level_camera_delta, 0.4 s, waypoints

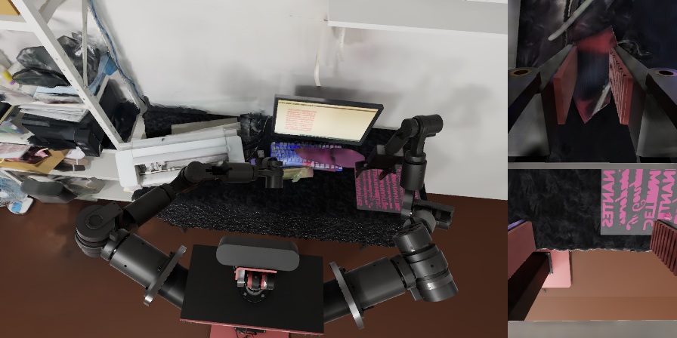R 489 1138 565, -1 100 2, 100 1 -9, 86. L 28 1330 735, -19 85 48, 98 13 15, 24. Camera 1352, 1 89 46, 100 -2 0

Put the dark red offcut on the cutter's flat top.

L501496498500500500497
